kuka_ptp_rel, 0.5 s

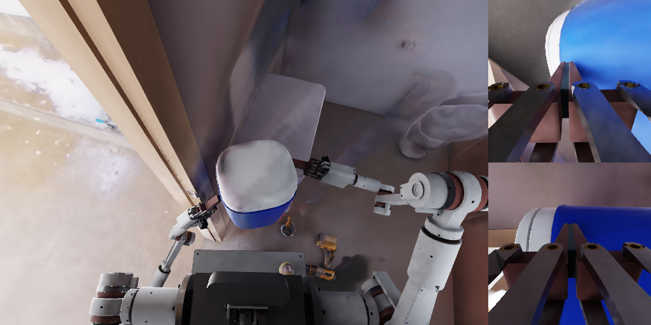R joints 47 88 -91 -120 -77 94 -70, 417 -138 992, 22 96 15, -4 16 -99, 0. L joints 87 89 -59 -118 40 -37 25, 289 100 986, 17 -60 78, 30 -72 -63, 0. Camera 41 -2 1716, 46 3 -89, 2 -100 -2

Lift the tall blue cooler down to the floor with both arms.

R: PTP_REL {A1 -3.39, A2 0.19, A3 0.57, A4 0.06, A5 -0.56, A6 0.07, A7 -3.95}
L: PTP_REL {A1 2.42, A2 -2.68, A3 -1.88, A4 -0.37, A5 1.86, A6 -1.57, A7 -2.52}
